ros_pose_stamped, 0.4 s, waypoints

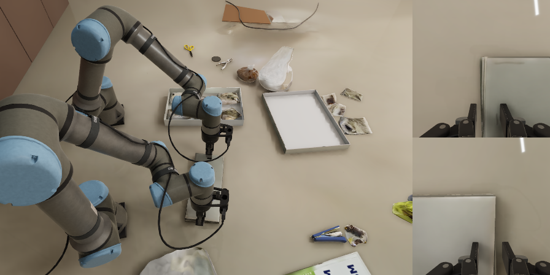R 357 -372 35, 0 0 -100, -32 -95 0, 32. L 458 -79 32, 0 0 -100, -32 -95 0, 32. Camera 280 -787 977, 15 64 -75, 98 -22 0
right_pose: {position: {x: 0.3573, y: -0.3717, z: 0.0350}, orientation: {x: 0.987, y: -0.161, z: 0.000, w: 0.001}}
right_gripper: {position: 0.0323}
left_pose: {position: {x: 0.4581, y: -0.0791, z: 0.0323}, orientation: {x: -0.987, y: 0.164, z: 0.001, w: 0.001}}
left_gripper: {position: 0.0316}

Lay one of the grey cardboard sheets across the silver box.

right_pose: {position: {x: 0.3571, y: -0.3717, z: 0.0340}, orientation: {x: 0.987, y: -0.163, z: -0.002, w: 0.000}}
right_gripper: {position: 0.0318}
left_pose: {position: {x: 0.4579, y: -0.0790, z: 0.0308}, orientation: {x: -0.986, y: 0.165, z: 0.000, w: 0.001}}
left_gripper: {position: 0.0321}
